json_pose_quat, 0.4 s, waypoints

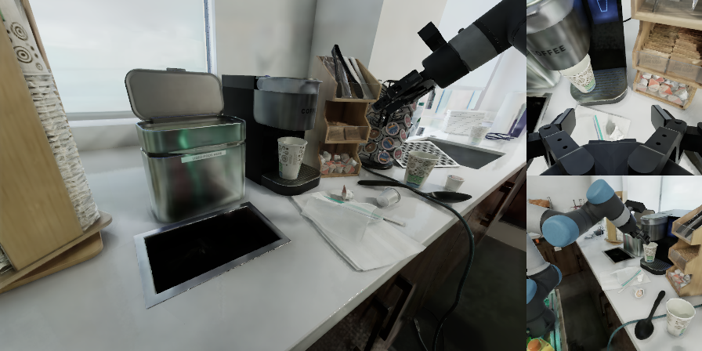R 540 -75 268, 67 16 -72, 12 -99 -11, 85. Camera 264 484 324, 73 -53 -42, -57 -82 5
{"arm": {"position": [0.540, -0.075, 0.268], "rotation": [0.073, -0.928, -0.034, -0.365], "gripper": 0.085}}

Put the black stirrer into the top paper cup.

{"arm": {"position": [0.535, -0.224, 0.217], "rotation": [0.040, -0.975, 0.126, -0.177]}}
